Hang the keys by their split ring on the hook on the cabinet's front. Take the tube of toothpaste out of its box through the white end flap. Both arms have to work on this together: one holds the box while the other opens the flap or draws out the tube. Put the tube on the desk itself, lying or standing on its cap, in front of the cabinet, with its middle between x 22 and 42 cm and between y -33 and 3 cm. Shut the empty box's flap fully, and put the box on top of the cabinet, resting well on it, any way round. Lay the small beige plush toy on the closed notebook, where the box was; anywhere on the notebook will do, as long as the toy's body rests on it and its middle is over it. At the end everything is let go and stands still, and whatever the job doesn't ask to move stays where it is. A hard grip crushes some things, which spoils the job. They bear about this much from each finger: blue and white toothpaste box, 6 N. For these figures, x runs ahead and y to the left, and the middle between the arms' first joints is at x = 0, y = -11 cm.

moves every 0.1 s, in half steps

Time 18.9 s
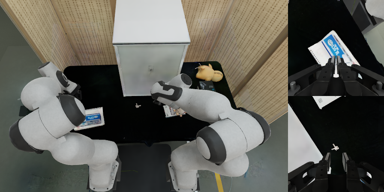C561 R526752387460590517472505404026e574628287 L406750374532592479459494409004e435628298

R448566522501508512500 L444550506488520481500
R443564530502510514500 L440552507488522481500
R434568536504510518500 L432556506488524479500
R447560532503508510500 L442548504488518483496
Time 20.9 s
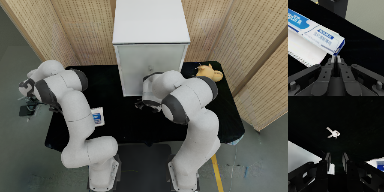C561 R496777398441574531454501411026e549637324 L368779373544574449426498433004e419659351

L486516504497506488500e465530508
L484516502497506490500e462530504
L488512497495504492500
L489506495495504492496
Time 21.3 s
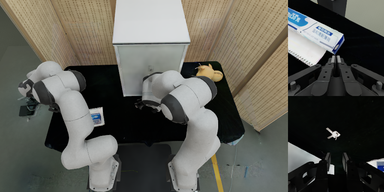C561 R496778398441575531454501411026e549637324 L367781374545573449425500434004e416662352

L493502495495504494514
L498502496495504494500
L498502496496504496500
L499502494496504496491
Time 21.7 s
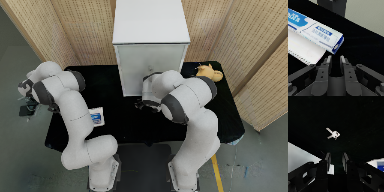C561 R496778398441575531454501411026e549637324 L366781374546572448425500434016e415662352

L497502494498504496486
L498502496498502496489
hold
hold
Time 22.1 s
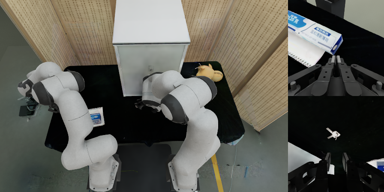C561 R496778398441575531454501411026e549637324 L366781373546570446424500435004e414663352

hold
hold
hold
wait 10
R500522498
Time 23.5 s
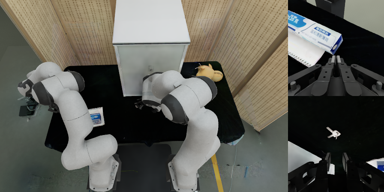C561 R496778398441574531454501411026e549637324 L366781373546570446424500435004e414664352

R498540498
R496552500
R498550500
R496554504
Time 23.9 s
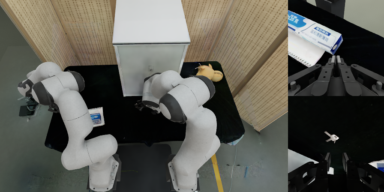C561 R496781396441574532453500412026e547638326 L366781373546570446424500435004e414664352

R495550509
R493546513
R494544515
R494542515
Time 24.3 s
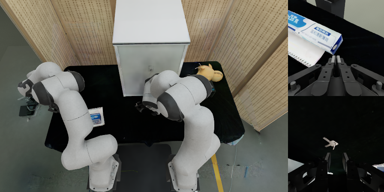C561 R496785396441574531453500412026e546640328 L366781373546570446424500435004e414664352

R494542515
R493540513
R493540513
R493534513
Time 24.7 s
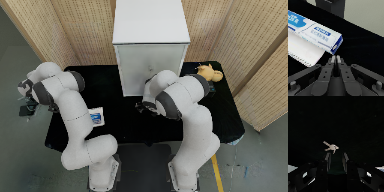C561 R496788396441574531453500412026e544641330 L366781373546570446424500435004e414664352

R493530513
R493524513
R493522513
R493520511
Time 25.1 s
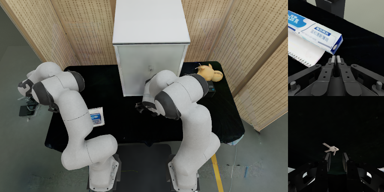C561 R496789397441574531453500412026e544642331 L366781373546570446424500435004e414664352

R493520511
R493518509
R497516506
R498510504
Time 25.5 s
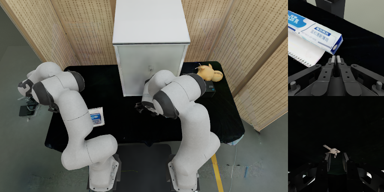C561 R496791398441575531454501411026e542644333 L366781373546570446424500435004e414664352

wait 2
R500494500
R500494498
R500494498
R500494498
R500494498
R500494498
R500494498
R500494498
R502494498
R502494498
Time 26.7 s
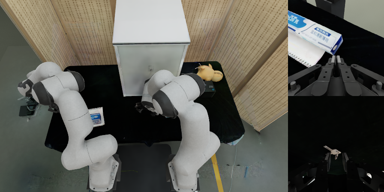C561 R495792398441574531454501411026e542644333 L366781373546570446424500435004e414663352

R502496498
R502498496
R504500496
R504500496
R504500496
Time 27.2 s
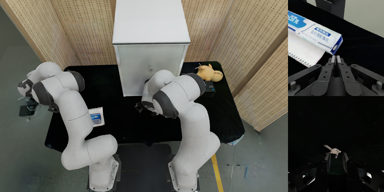C561 R495791398441574531454501411026e542644333 L366781373546570446424500435004e414663352

R502500498498500500475
R502500498498500500475
R500500500498500500478
R500500500498500500487
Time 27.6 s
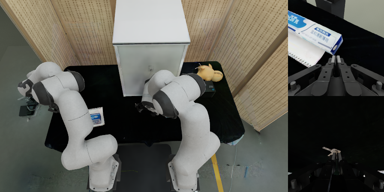C561 R495791398441574531454501411004e542644333 L366781373546570446424500435004e414663352

hold
hold
hold
hold
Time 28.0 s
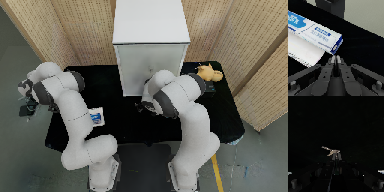C561 R495791398441574531454500411003e542644333 L366781373546570446424500435004e414663352

hold
hold
hold
hold
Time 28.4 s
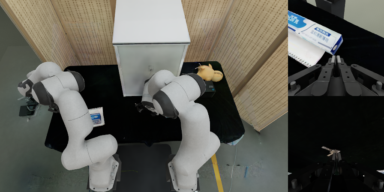C561 R495791398441575531454500411003e542644333 L366781373546570446424500435004e414663352

hold
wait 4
R499472494
R501444490
R505418489
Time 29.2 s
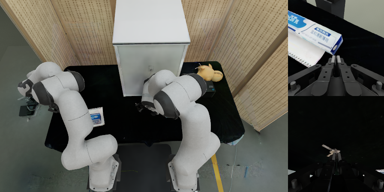C561 R496789398441575530454500411003e544642331 L366781373546570446424500435004e414663352

R509402487
R527398489496504515498
R541400491489510525498
R562408495482514536498
